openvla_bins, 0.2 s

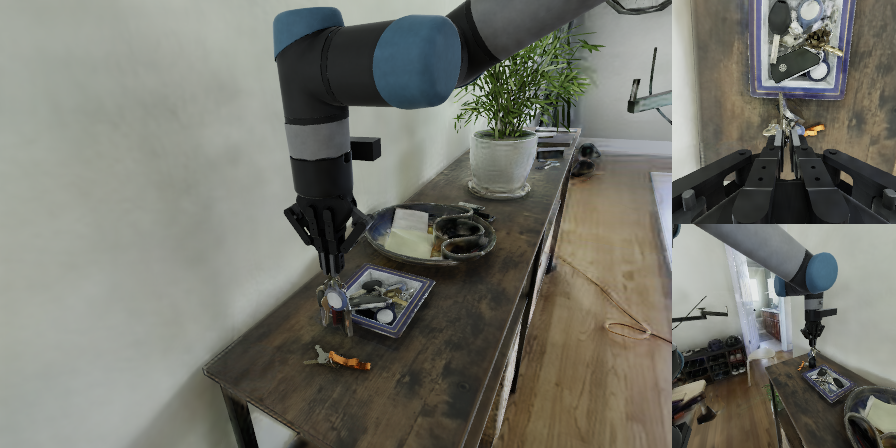R -6 52 514, 9 90 43, 86 15 -49, 6. Camera 410, -8 -90 -43

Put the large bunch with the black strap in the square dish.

144 125 154 128 126 128 0
